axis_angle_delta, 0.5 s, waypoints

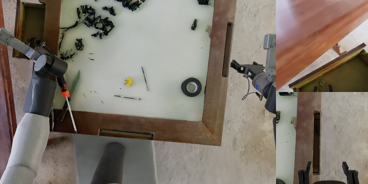R 424 -552 97, 42 -8 -91, -19 -98 0, 69. L 580 263 -17, 44 54 -72, 78 -62 0, 25. Camera 379 -132 965, -3 -3 -100, -9 -100 3

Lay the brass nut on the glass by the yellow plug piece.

right position: 0.0 0.0 0.0; gripper: 7.0
left position: 1.3 1.4 -2.4; rotation: 0.26 0.96 0.07 0.1; gripper: 2.4
